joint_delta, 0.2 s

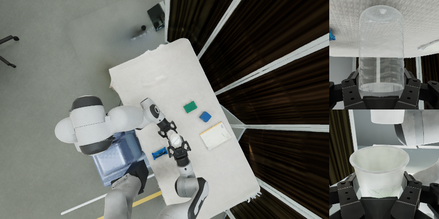R joints -11 14 7 -142 95 79 -20, 444 -15 302, 7 97 24, -100 8 -1, 59. L joints -11 20 0 -145 -109 116 -61, 436 -13 95, 23 -90 -36, 97 25 0, 56. Camera 443 136 1147, 2 4 -100, 92 -40 0

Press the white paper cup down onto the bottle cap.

R503537503518503497483501 L502526500523489493509490
